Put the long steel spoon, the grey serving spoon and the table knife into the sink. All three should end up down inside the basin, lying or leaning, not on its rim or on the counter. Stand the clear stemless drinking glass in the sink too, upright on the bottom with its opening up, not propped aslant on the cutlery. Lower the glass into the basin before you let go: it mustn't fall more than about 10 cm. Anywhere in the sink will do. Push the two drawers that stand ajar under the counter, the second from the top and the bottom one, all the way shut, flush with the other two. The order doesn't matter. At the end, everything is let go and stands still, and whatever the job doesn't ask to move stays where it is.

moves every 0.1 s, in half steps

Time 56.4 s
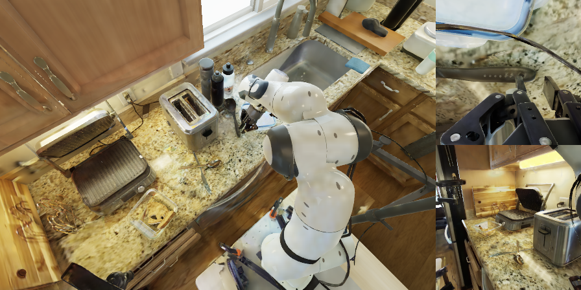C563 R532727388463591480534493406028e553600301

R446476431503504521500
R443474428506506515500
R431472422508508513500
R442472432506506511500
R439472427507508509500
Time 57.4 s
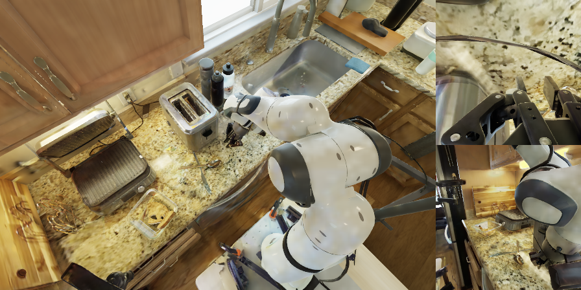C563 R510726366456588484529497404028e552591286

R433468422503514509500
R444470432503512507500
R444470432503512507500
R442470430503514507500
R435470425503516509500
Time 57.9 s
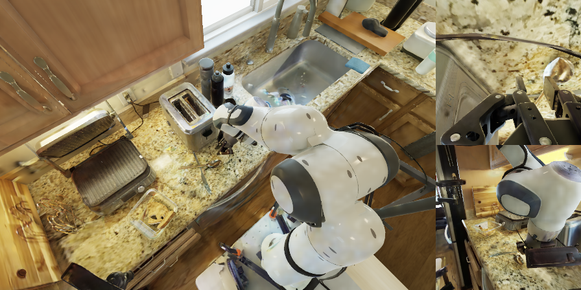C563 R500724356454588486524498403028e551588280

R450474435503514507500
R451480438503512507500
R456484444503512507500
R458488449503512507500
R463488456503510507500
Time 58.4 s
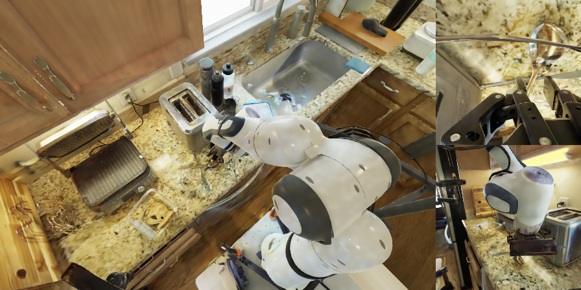C563 R490724347452587489519499402028e549586274

R471496467503508505500
R481500479501506504500
R486502486501506504500
R489506490501506504500
R489510492501506504500
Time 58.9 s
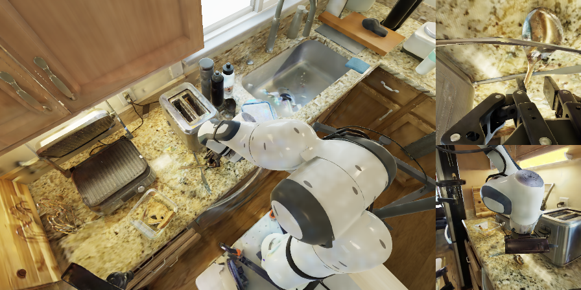C563 R486726343452587491517499401028e548586274

R487514492501504504500
R487518492
R487516494
R488510496
R490504498503500505500
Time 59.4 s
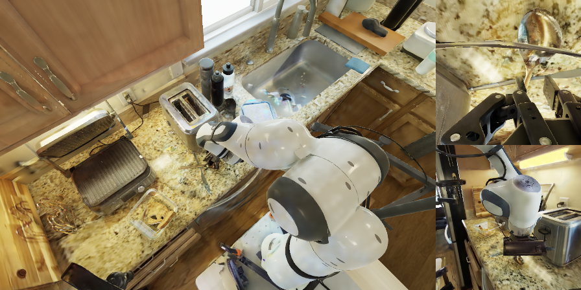C563 R485729342452587491516498401028e547587275

R490498500503500507500
R489496502503500507500
R489496502503500507500
R491496503503500507500
R492496501
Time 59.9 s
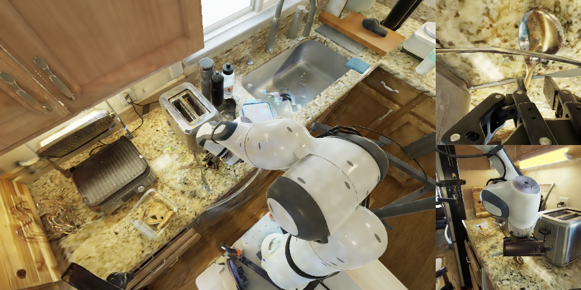C563 R485729342451587492515499401028e547587275

R496498501
hold
hold
hold
hold
R498506500
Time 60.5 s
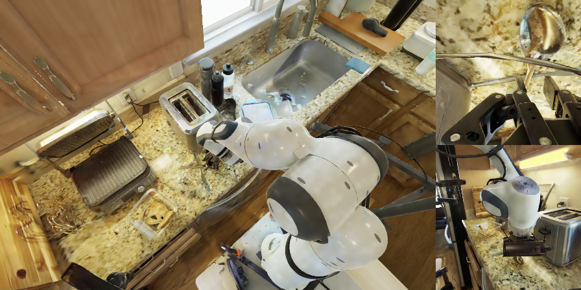C563 R484729342450586492515500401028e547587275

R496512501
R496518501
R496522501
R495522503
R495520503
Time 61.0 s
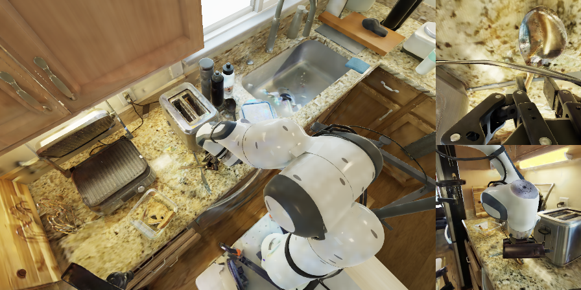C563 R484731342450586492515500401028e546587277

R495518505
R495516503
R497514504
R497512504
R497512504
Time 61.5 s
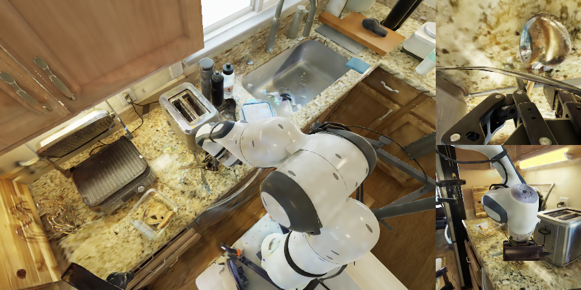C563 R484733342450586492515500401028e544589279

R497512504
R497512504
R497512504
R497512504
R497514506
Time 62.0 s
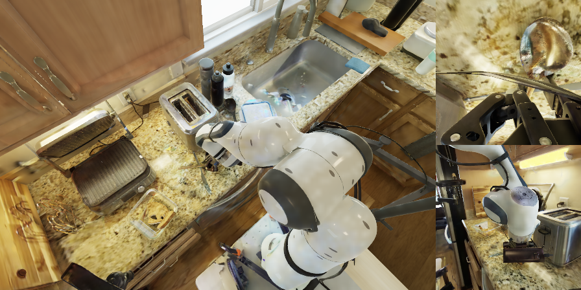C563 R484735342450586492515500401028e544589280

R497514506
R497512504
R500512502
R500512502
R500512502
R500512502
R500512502
R500512502
R500512500
R502512500
R502512500
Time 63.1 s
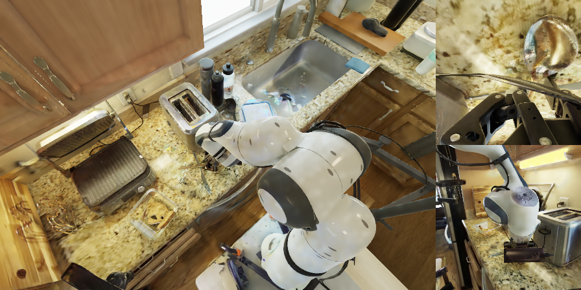C563 R483735342449586493515501401028e544589280

R502512498
R502512498
R502506498
R502500498
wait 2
R502500498498498498472
R502500498498498498472
R502500498498498498473
R505494497498500498488
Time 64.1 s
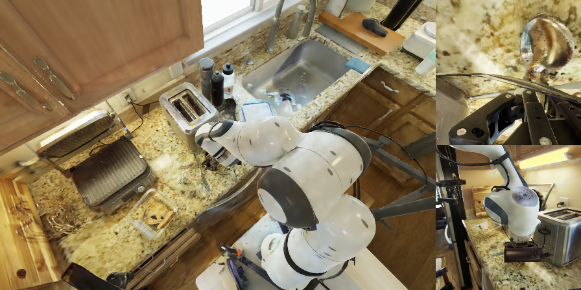C563 R483735342449586493515501401011e544589280

R505494497498500498489
R505494497498500498489
R505494497498500498489
R505494497
R505494497
R505494497
R505494497
R507478497
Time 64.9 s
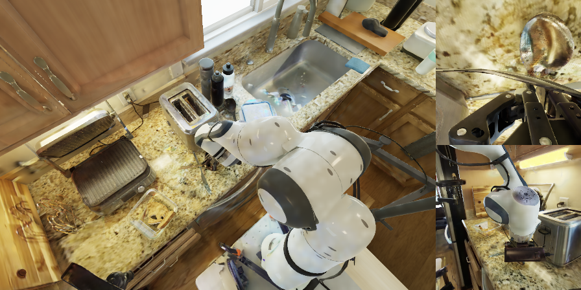C563 R483735342450586492516500401011e544589280

R507460497
R519426497
R530394493
R540364488501500506490
R552346480501500508490
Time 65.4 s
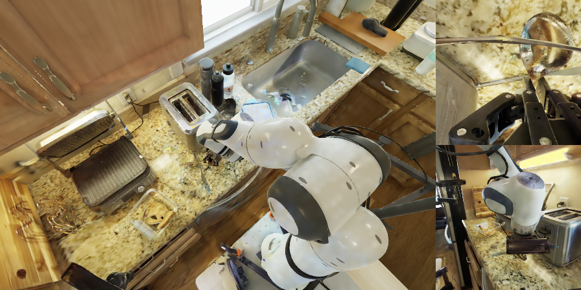C563 R486724345452587491516499401011e548586274

R543378474501500508490
R532418475501500506490
R520460475
R512484478
R507492483
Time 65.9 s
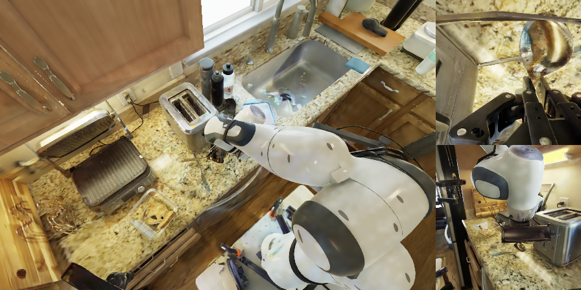C563 R490713343450586492516500401011e555582263

R504490488
R503488492
R503486494
R503488496
R503490496
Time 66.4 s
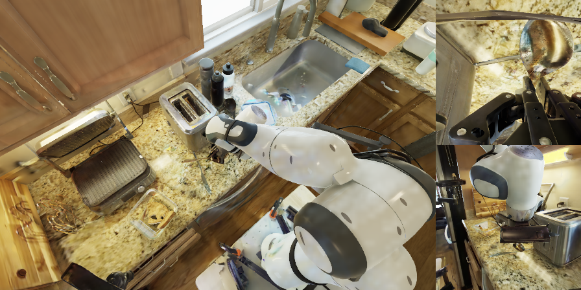C563 R491712342450586492516500401011e556582262

R501494496
hold
hold
R498504502
R499504504
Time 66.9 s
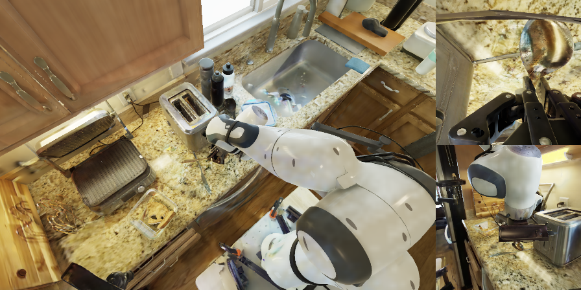C563 R491711341449586492516500401011e556582261

R499504504
R499504504
R499504504
R497504504
R497504504
R497504504
R497504504
R497504504
R497504504
R497504504
R523498518504494499490
R551492533509486495490
R574488546513478494490
R564484541511482496490
R566480541511480498490
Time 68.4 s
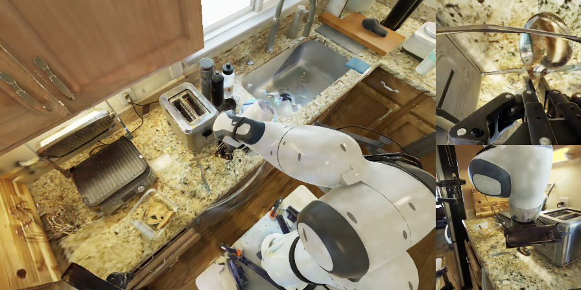C563 R500711347453588493524505403011e557582261

R569478539511478496490
R576476545513474496490
R561478536511478498490
R560478540511478498490
R564478543511478496490
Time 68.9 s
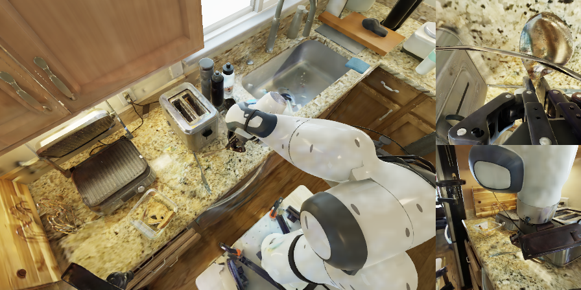C563 R513709354457590495537512408011e559582262

R571478550513476494490
R558482542509480495490
R557482548509480495490
R558484556509480495490
R565484565509480493490
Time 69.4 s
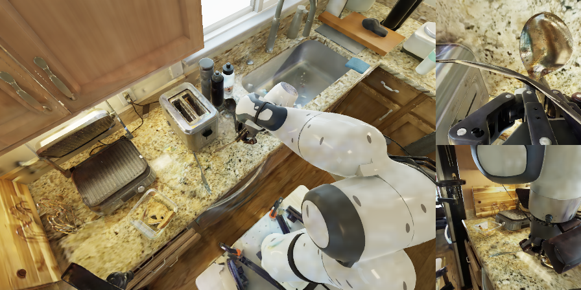C563 R524705363460592498548518414011e561582264

R554488555507484495490
R553488559505492495490
R555488563505498497490
R559486572505502497490
R549488559
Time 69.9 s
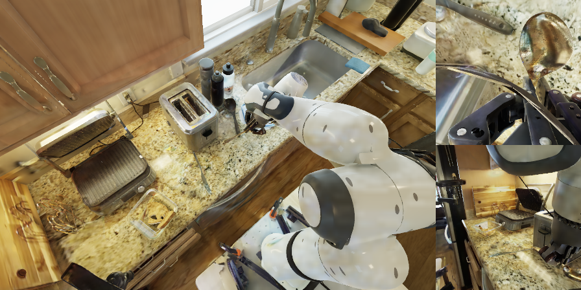C563 R533703373462593502549522416011e561583268

R548488564503500496490
R547486570505502497490
R550484579505502497490
R542486565
R544488570503502496490
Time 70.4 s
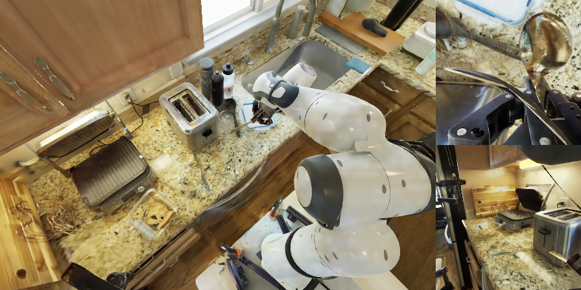C563 R543700386464593507546525415011e561585275

R545488574505502497490
R550488583505502495490
R542490567
R543492572503502496490
R545494576505502497490
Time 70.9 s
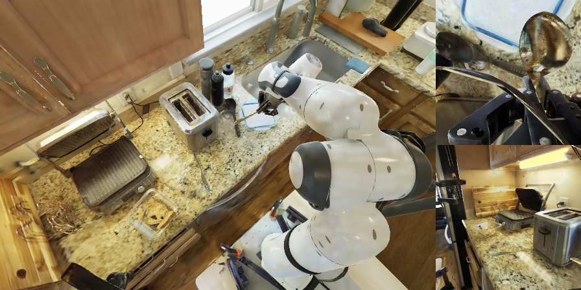C563 R550698398466593512544527414011e561588282

R549492585505504497490
R539494571
R539496575505502497490
R540498579505502497490
R545498588507504497490
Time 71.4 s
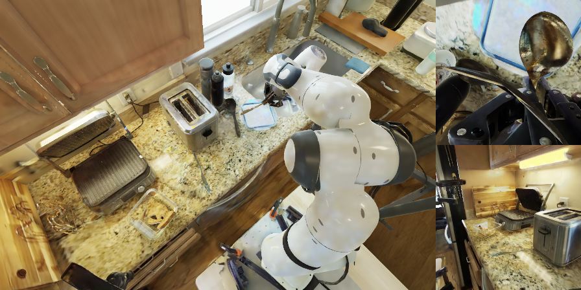C563 R557698410468593516542529414011e561591289

R537498575507504497490
R538502577507504497490
R537502583509506495490
R542502594511508494490
R534502580511508494490
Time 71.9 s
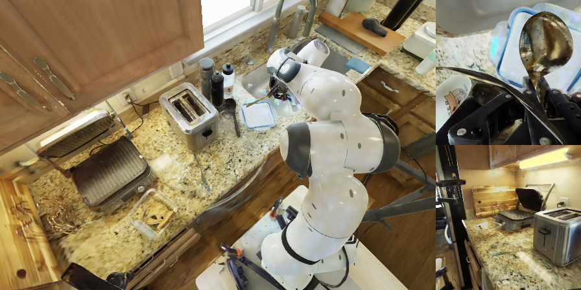C563 R565698422472594521540531414011e562596298

R537506585511508494490
R538510589513510492490
R543510598513512492490
R533508582511512494490
R535510585511512494490
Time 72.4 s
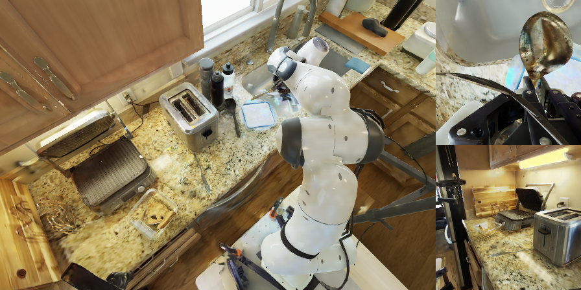C563 R574701436479593529538535415011e562604306

R536512589513514494490
R541512598513514492490
R533510582511512496490
R533516584513512494490
R536522589515514492490
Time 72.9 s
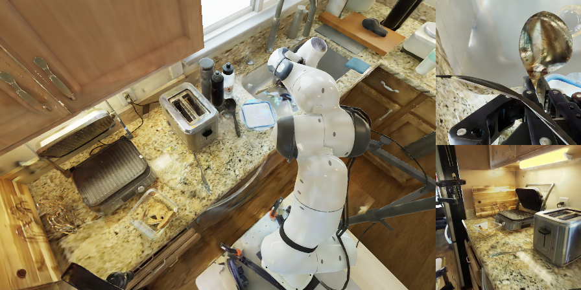C563 R581705449486592536535539415011e563613314

R539528595518516491490
R528524579513514494490
R524536575511510492490
R523546573510508489490
R523552573510508487490
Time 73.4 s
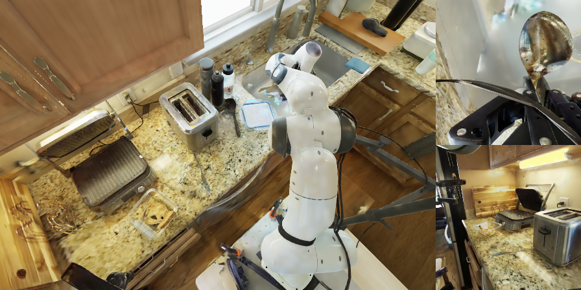C563 R587713459493590542533542416011e564624321

R520566564506506485490
R515576555503502482490
R511570546501500482490
R504572537501498480490
R499574530501498480490
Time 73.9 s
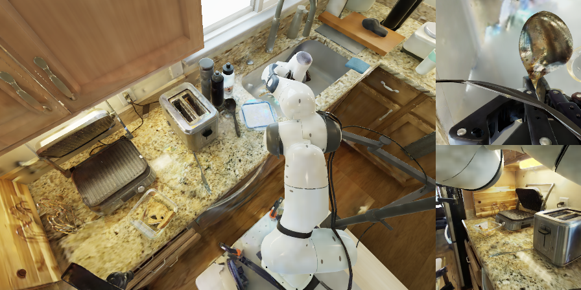C563 R591729465499591542537539415011e564638327

R496564524501498480490
R493568519499498480490
R491572517500498478490
R491564517501498480490
R493570517502496478490
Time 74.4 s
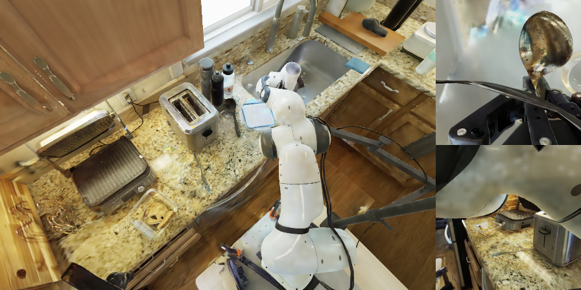C563 R590745465506592539542533415011e562649330

R493574517502496478490
R493566517501496480490
R495566517499496482490
R495562517499494482490
R495542517500494486490
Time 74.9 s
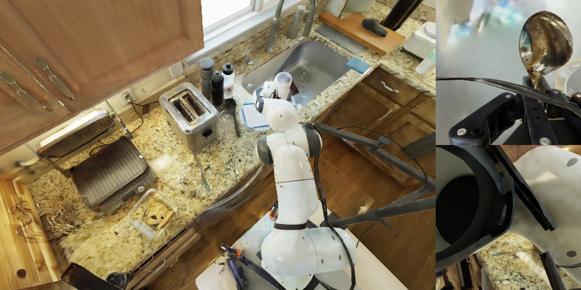C563 R591760464512592537547528416011e562661331

R496536514499494492490
R498528512498494498490
R502524511496494499490
R500514512
R498512512498494502490
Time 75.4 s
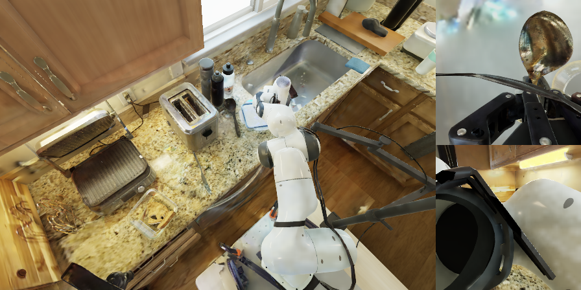C563 R593767463512593535548526416011e564669330

R492510511498492502490
R491510509498490502490
R491510509498490502490
R491510507496490501490
R491510507496490501490
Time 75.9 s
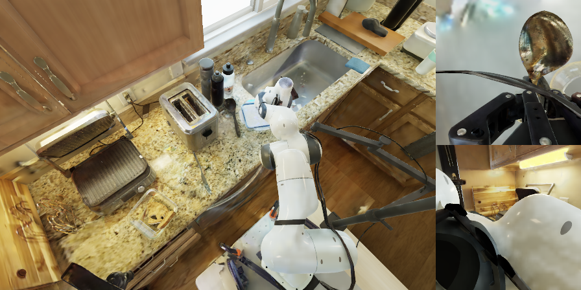C563 R594770463509594533548525416011e568674330

R491508509498490500490
R490504511500490500490
R486500510500492498490
R484496510500492498517
R484492510501492496517
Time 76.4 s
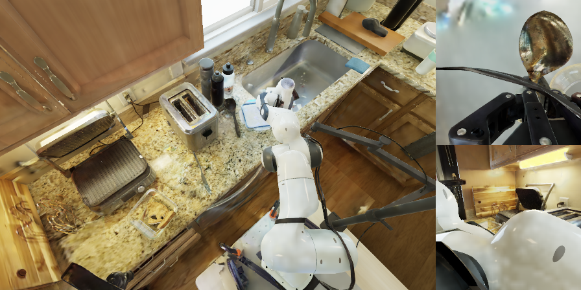C563 R594772463507594533549526416015e570679329

R483492507501492496517
R485494508499494496508
R485496506498494498500e504508499
R489498504e504508499
R495500503e502502498
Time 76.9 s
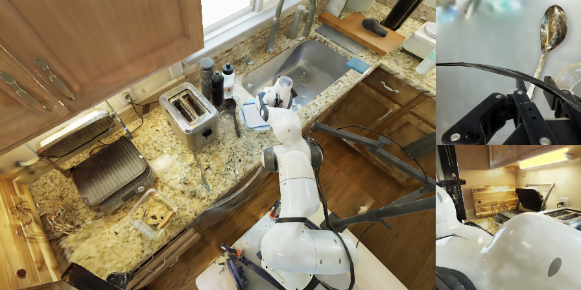C563 R592771464507594533553524419027e571680328

R504502501
hold
R496502499e493494503
R496500499e493490503
hold
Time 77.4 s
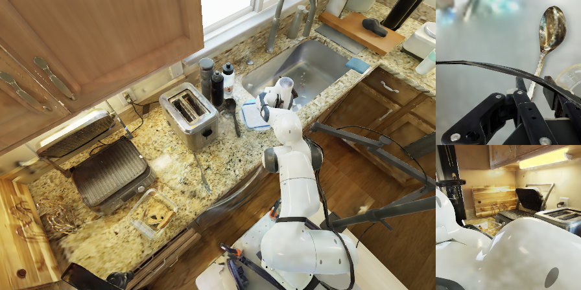C563 R593771464507594533552525418027e572681328

hold
hold
hold
hold
hold
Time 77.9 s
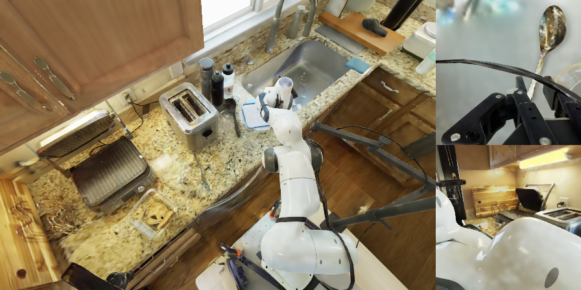C563 R592772464507594533552525418027e572681328

hold
hold
hold
hold
hold
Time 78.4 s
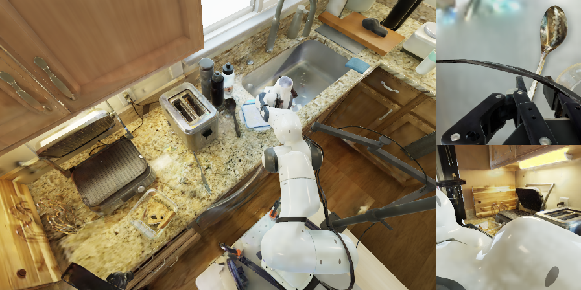C563 R592771464507594533552525418027e571681328

hold
R503502496
R501502496
hold
hold
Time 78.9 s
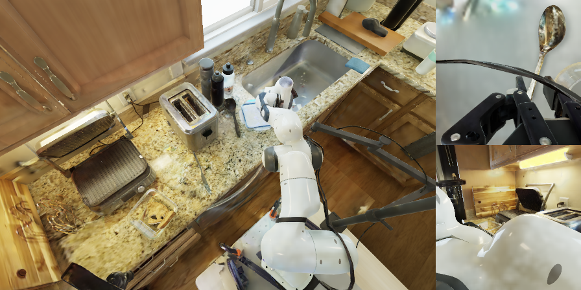C563 R593771464507594532551524418027e571680328

hold
hold
hold
hold
hold
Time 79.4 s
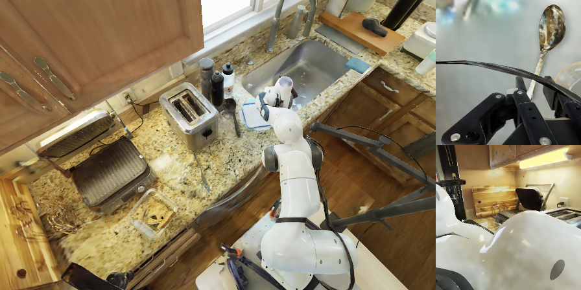C563 R592771464507594533551525418027e571679329

hold
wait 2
R503478509505512493500
R503456517508526485500
R496434510508536489500
R486420498505538495500
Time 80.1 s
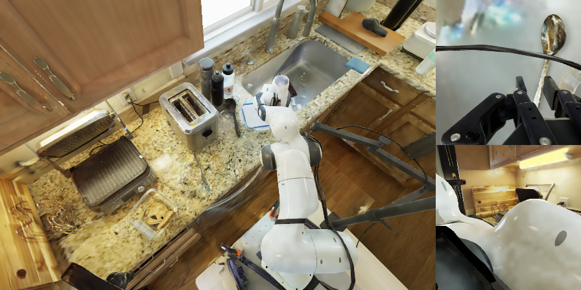C563 R592766467515592536544527414027e568674329

R476396474499540506500
R471378453495544515500
R466364436493546521500
R460356423492546527500
R448366405491544529500
